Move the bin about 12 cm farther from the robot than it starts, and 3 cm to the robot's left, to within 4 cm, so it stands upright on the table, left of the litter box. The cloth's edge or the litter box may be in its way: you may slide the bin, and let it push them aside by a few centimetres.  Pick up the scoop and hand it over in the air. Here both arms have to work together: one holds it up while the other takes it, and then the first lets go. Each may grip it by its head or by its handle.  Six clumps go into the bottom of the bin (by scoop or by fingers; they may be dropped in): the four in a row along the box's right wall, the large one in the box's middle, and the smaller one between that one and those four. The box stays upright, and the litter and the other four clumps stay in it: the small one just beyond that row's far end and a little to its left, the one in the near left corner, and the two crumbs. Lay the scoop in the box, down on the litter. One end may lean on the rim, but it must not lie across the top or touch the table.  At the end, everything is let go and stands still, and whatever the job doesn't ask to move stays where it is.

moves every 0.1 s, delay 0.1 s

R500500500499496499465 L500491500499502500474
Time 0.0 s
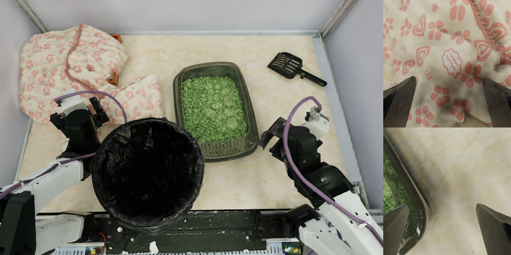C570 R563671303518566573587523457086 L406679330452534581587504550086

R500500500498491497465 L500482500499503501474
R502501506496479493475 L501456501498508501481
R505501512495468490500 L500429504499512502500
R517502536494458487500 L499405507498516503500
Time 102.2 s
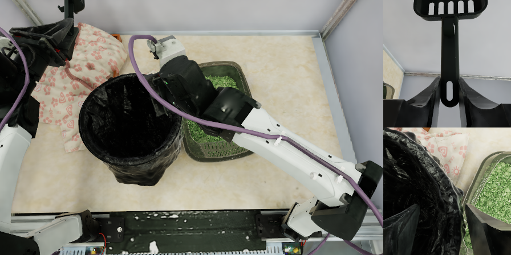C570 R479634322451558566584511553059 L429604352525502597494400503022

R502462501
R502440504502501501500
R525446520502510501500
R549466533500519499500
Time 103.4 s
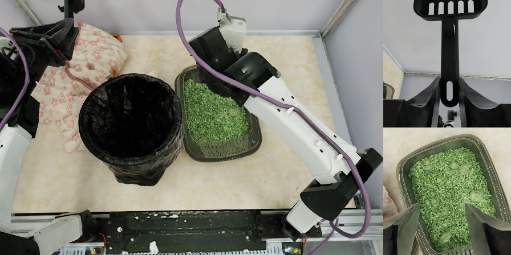C570 R516638341515566574597505476059 L429604352525502597494400503022

R561567498502562497500
R549578494500558495500
R531571492501548495500
R519557493503540496500
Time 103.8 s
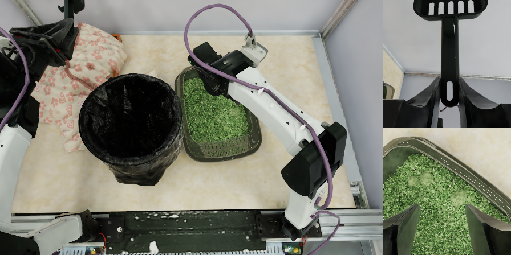C570 R532662343554567551568500427059 L429604352525502597494400503022

R513530494506529497500
R512512496507522497500
R511498495506513497500
R510492496504508497500
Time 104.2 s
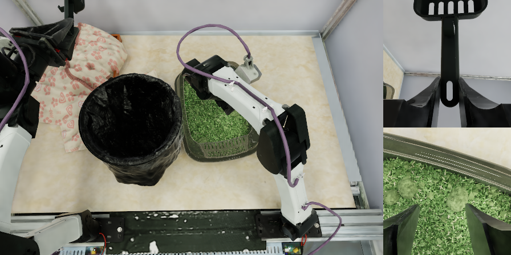C570 R534677343567566534545501411059 L429604352525502597494400503022

R509491496502504496500
R508491496501502496500
R508491497500501496500
R508491497500500496500
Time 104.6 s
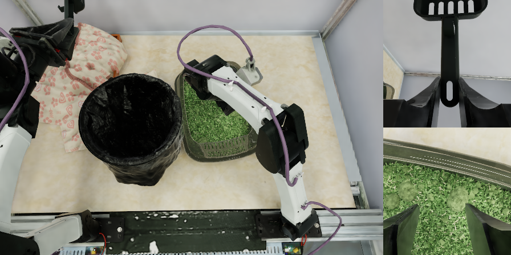C570 R534677342568566533541503409059 L429604352525502597494400503022

R507492498500500496500
R505493499500500497500
R503494500
R502496500
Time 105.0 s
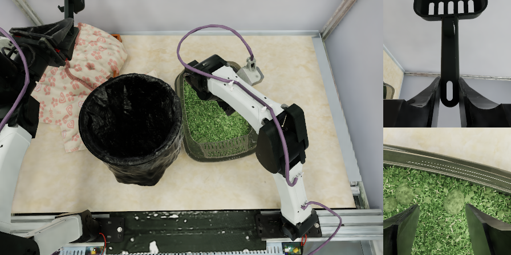C570 R536675342570564532541502409059 L429604352525502597494400503022

hold
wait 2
R502507495500502500500
R503514490500504500500
R505527489500504500500
